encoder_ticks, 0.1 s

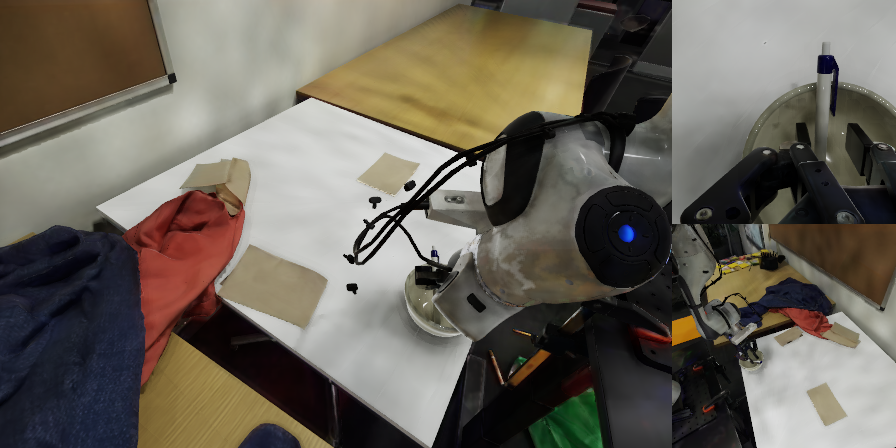R joints 20 39 -3 -138 -89 151 -7, 379 56 64, 19 -47 -86, -93 -37 0, 33. Camera 453 450 508, 21 -70 -69, -93 -36 9
2277,2493,2020,477,1041,3765,1971,33

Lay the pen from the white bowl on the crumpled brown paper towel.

2272,2515,2012,494,1022,3777,1982,34
